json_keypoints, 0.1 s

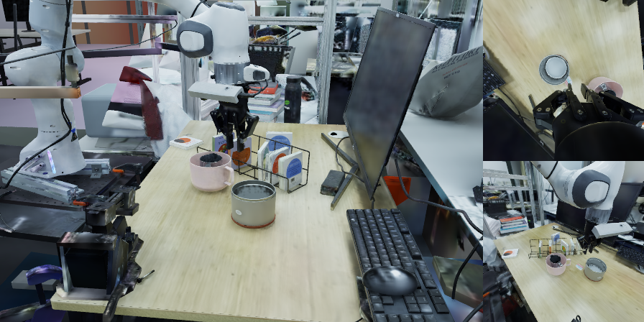R 600 -146 186, 2 1 -100, -92 40 -1, 30. Camera 807 -1153 569, -17 91 -38, 98 18 0
{"arm": {"points": [597.9, -147.3, 305.6, 622.8, -155.5, 185.9, 577.4, -135.7, 185.3]}}

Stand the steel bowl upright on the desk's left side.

{"arm": {"points": [608.0, -169.2, 232.5, 634.8, -181.4, 112.3, 580.0, -157.0, 112.6]}}
